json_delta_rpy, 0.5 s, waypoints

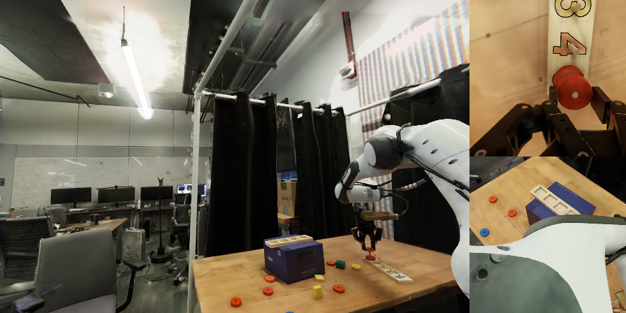R 543 -426 62, 0 0 -100, 44 90 0, 37. Camera -67 520 395, 90 -41 14, -41 -91 -4

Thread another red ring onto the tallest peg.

{"arm": {"position": {"x": 1.6, "y": 0.6, "z": -9.9}, "rotation": {"roll": -0.1, "pitch": -0.3, "yaw": 0.0}, "grip": 0.00}}
